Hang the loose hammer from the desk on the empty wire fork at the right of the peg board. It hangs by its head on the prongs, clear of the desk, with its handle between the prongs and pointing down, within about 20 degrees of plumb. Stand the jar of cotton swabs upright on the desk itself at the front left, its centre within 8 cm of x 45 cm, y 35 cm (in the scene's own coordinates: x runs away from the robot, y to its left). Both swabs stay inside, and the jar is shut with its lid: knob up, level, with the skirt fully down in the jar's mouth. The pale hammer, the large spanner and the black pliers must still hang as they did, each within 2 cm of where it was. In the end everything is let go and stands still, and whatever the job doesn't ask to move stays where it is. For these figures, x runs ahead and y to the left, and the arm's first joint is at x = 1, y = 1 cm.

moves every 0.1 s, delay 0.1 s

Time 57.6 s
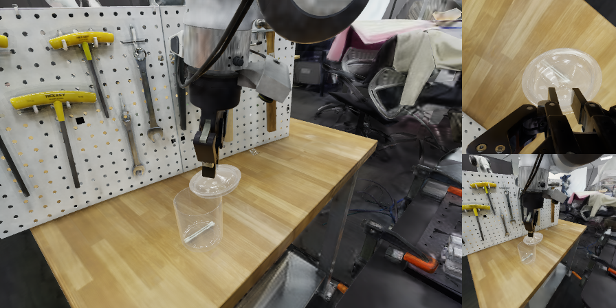C529 R495560342490599503483502402020e587418330

R477512495499503505490
R477511495499503505490
R479508495499503505490
R479505496499503504490
R480503496499503504490
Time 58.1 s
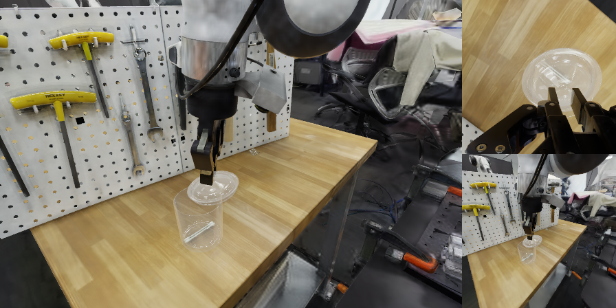C529 R494563341490599503482501402020e585420331

R480502496499503504490
R481502496499503504490
R481502496499503504490
R484502496499502504490
R489503497499501503490
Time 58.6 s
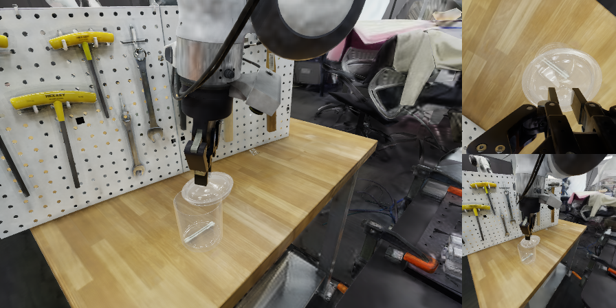C529 R491563341488599503481500402020e584420331

R494502499
R498501501
hold
R501498501
R502498500
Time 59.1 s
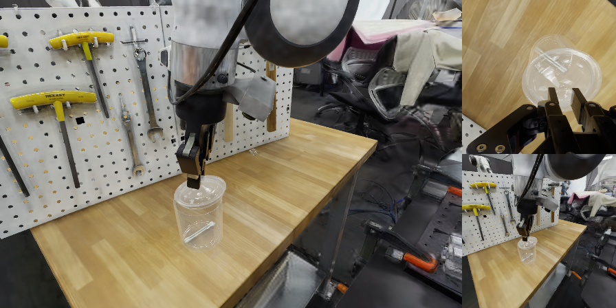C529 R489564341486599502480499402020e582421332

R502498500
R502498500
R502498500
R502498500
R502498500
R502498500
R502498500
R502498500
R502498500
R502499499
R503500499
R503500499
hold
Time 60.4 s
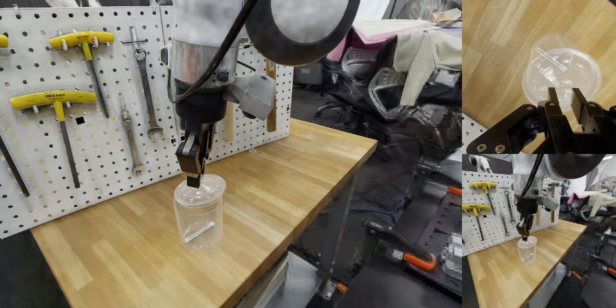C529 R489563340486599503480500402020e582421331

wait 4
R500503500
R500505500
R499506500
R496507500
R494508501
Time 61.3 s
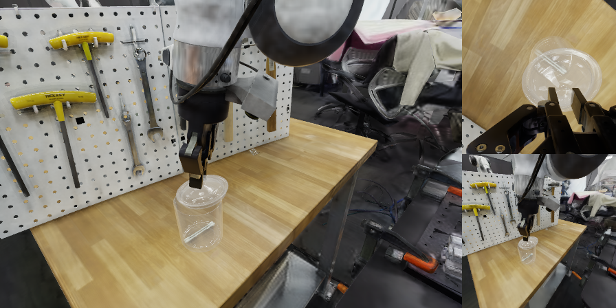C529 R490564340486599502480500402020e582421331

R492509501
R491510502
R489511502
R488511502
R487511503
R487511503
R488511503
R489512502501500502490
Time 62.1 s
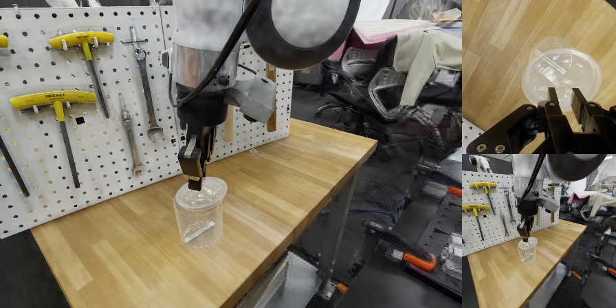C529 R489565340486599502480499402020e581422332

R491512501502500503490
R493513501502500505490
R496513499502501507490
R498513498502502508490
R500513497502502508490
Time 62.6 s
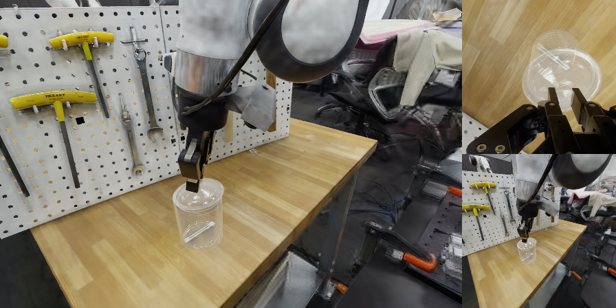C529 R488567341480598504481500402020e580423332

R500511497501502506490
R500509497500501503490
R498507498
R497506499
R497506499
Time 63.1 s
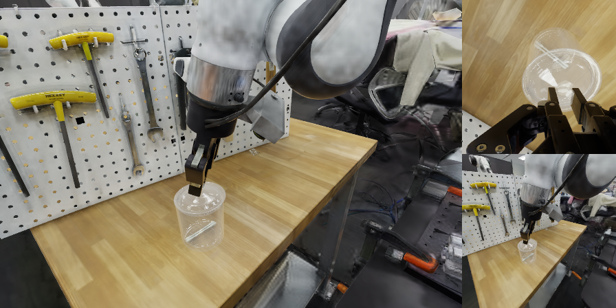C529 R489568341475597505481500402020e579423331

R497506499
R497506499
R497505499
R497504499
R497503500
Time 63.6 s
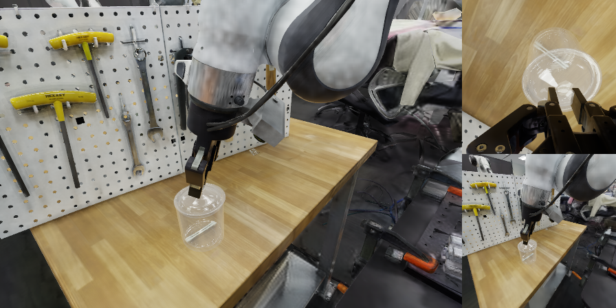C529 R489569341475597505480500402020e579423331

R497503500
R498502500
R499502500
R500502499
R501502499
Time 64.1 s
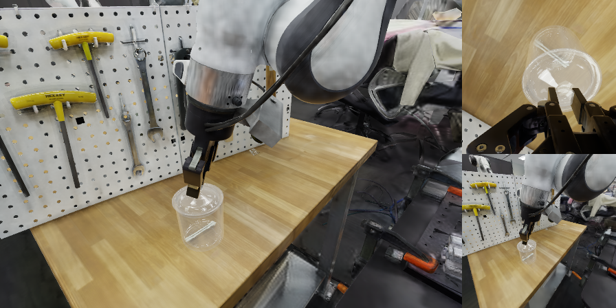C529 R488569341475597505480500402020e578424331

R501500499500500500526
R502498500500500500526
R511477498500500500538
R519453497500500500530
R535435495501500500533
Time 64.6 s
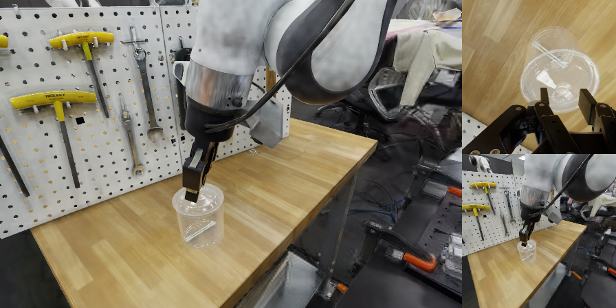C529 R487567339474597503479498402047e582422330

R553424497502500499524
R552441501504499498515
R546462504505498498506
R534481506505498498500
R525493506503498498500
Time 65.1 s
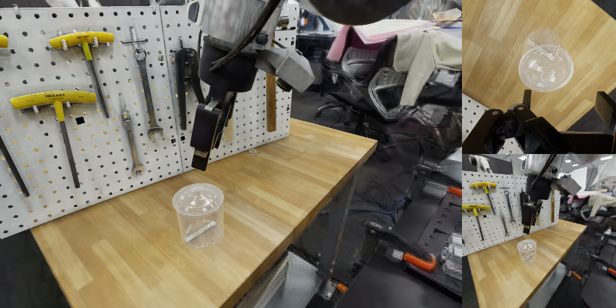C529 R496549337473596504479498402071e597413322

R518497506502499498500
R514496506
R511495505
R507494503
R504495501
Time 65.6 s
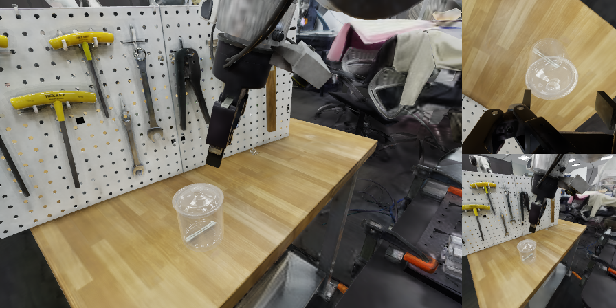C529 R500549338475597505479499402071e600411320

R502497500
hold
hold
R498502500
R498502500
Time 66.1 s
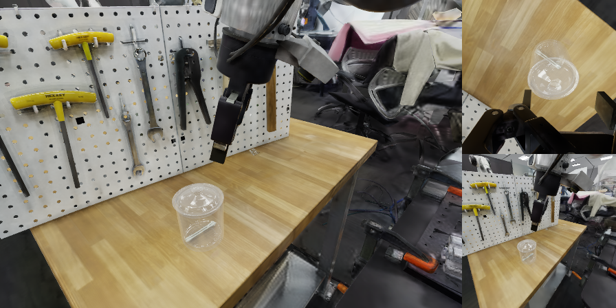C529 R501548338475597506480501402071e601411318

R498502500
R498502500
R498502500
R498502500
R498502500
R498501500
R498501500
R498500500
R497500500
R497500500
R498500501
R499500500
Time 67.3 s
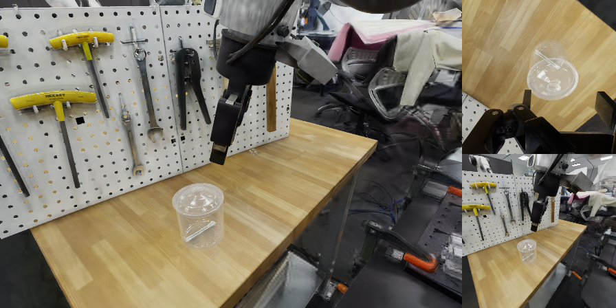C529 R501548338475597505480500402071e601411319

R499500500
hold
hold
hold
hold
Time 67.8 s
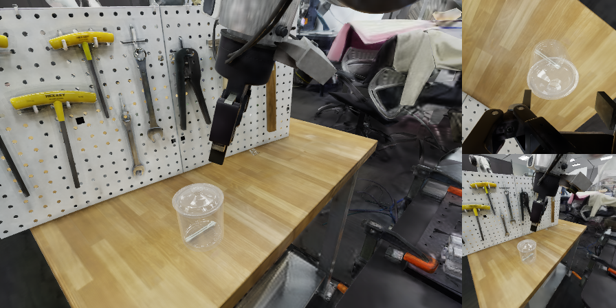C529 R500548338475597505479500402071e601411319

hold
hold
hold
hold
hold
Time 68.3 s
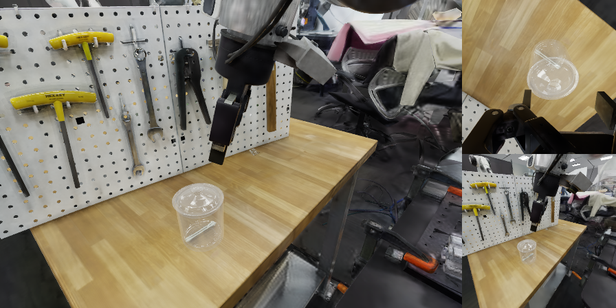C529 R500548338475597505479500402071e601411319

hold
hold
hold
hold
hold
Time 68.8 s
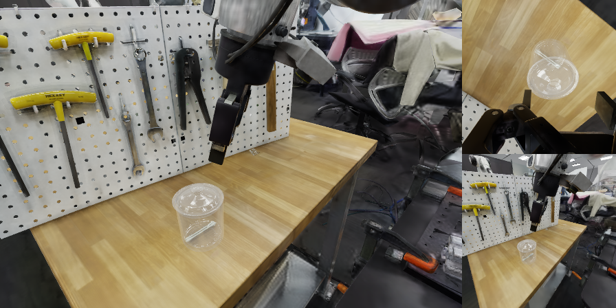C529 R500548338475597505480500402071e601411319

done
